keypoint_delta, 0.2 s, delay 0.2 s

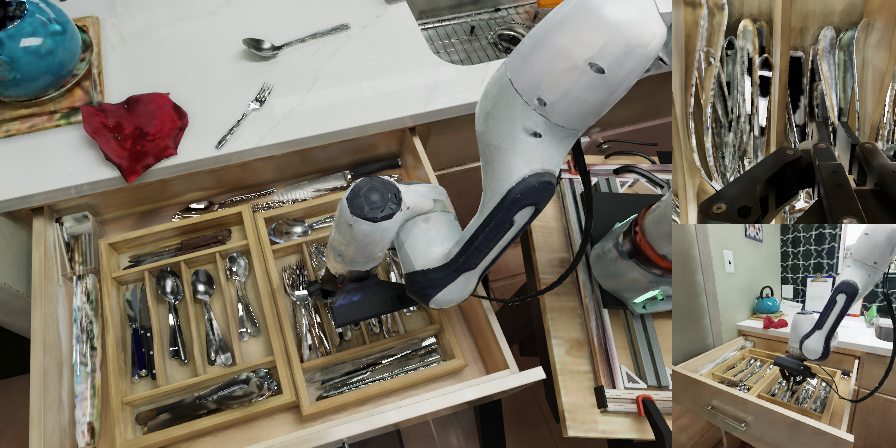R 5 868 291, -14 99 -6, -94 -15 -32, 14. Camera 708, 0 89 46, 100 0 0

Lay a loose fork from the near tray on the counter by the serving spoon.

R498502501498500504498501503
